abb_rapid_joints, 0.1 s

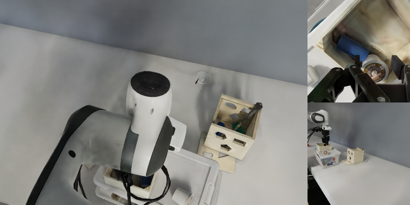R joints -8 -24 20 -144 14 121 49, 401 107 178, -2 6 -100, 71 70 3, 53. Camera 146 -2 869, 53 16 -83, 28 -96 -1
MoveAbsJ [-8.3,-24.1,20.1,-143.6,13.7,120.6,49.4], vmax, fine, tool0;
g_MoveTo 53.4;

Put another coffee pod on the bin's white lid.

MoveAbsJ [-9.0,-22.8,21.4,-144.0,12.2,122.4,51.5], vmax, fine, tool0;
